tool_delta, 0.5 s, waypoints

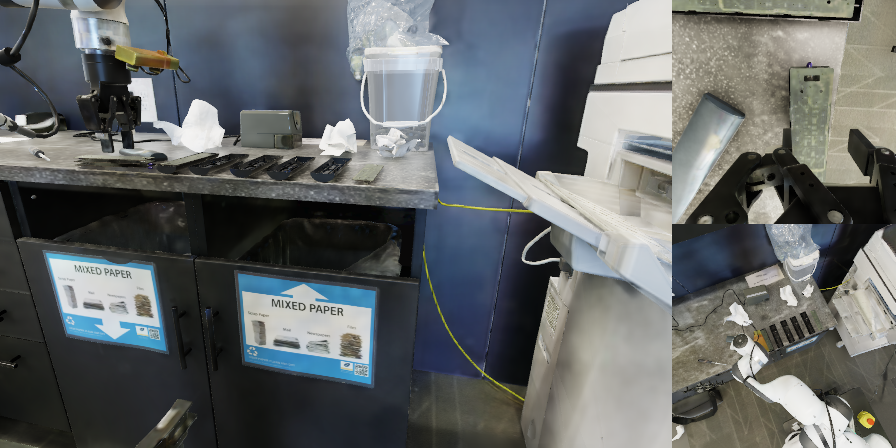R -425 104 754, -3 100 0, -17 -1 -99, 54. Camera 149, 0 33 94, 100 -1 0

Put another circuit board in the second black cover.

R507491495500503497500
